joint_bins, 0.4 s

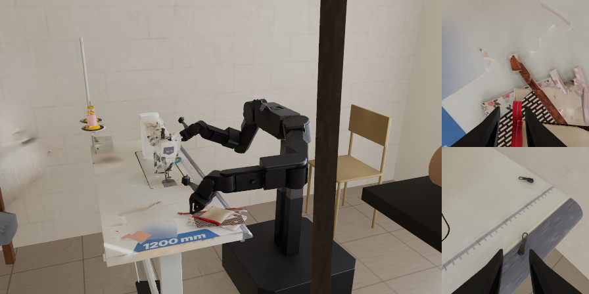R joints 5 41 -19 -113 -23 -41 69, 462 -555 31, 60 -55 -58, -68 -73 0, 30. L joints 77 -56 -81 69 81 -35 -55, 656 342 46, 34 -37 -87, -74 -67 0, 28. Torso joints 160. Base. Camera 1060 1637 805, -35 -87 -34, -93 37 0

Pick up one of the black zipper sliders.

127 128 128 131 130 126 128 76 128 128 129 128 129 128 125 76 128 128 128 128
